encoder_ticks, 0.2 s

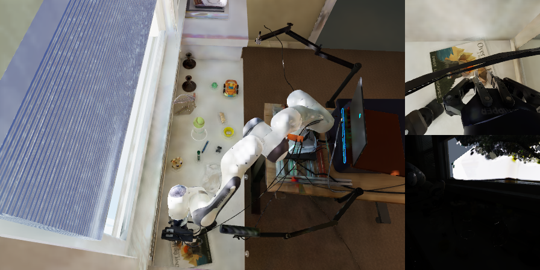R joints 41 63 1 -57 30 136 113, 599 623 36, 0 49 -87, 100 0 0, 32. Camera 473 728 1394, 4 -46 -89, -100 -7 0
2516,2762,2060,1398,2389,3600,3338,32

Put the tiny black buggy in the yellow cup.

2511,2747,2062,1389,2390,3588,3328,32
